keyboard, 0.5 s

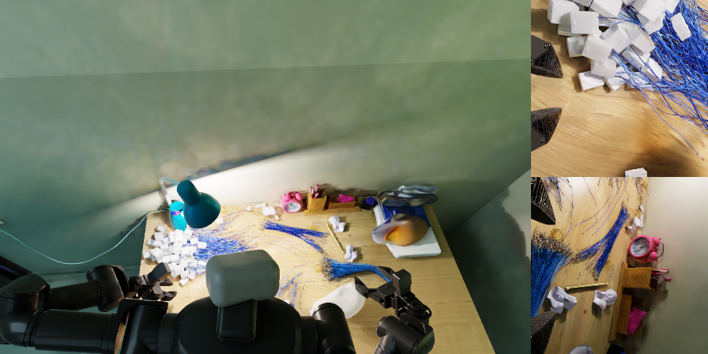R 401 1167 371, -33 58 74, 92 2 39, 92. L -338 1333 345, 38 89 25, 54 0 -84, 33. Camera 1388, 2 83 56, 100 -3 0

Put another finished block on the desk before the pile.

L> d3 f2 w6 i1 q7 l1
